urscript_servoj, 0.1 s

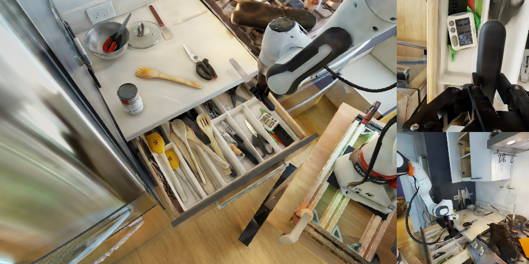R joints 5 8 -12 -151 -2 157 11, 410 -56 49, -6 -4 -100, 28 96 -6, 28. Camera 247 537 880, 28 -34 -90, -77 -63 0
servoj([0.0914, 0.1416, -0.2008, -2.6359, -0.0375, 2.7419, 0.1898])
rq_move(175)

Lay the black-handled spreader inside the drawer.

servoj([0.1290, -0.0086, -0.1815, -2.8123, -0.0694, 2.8307, 0.2955])
rq_move(255)
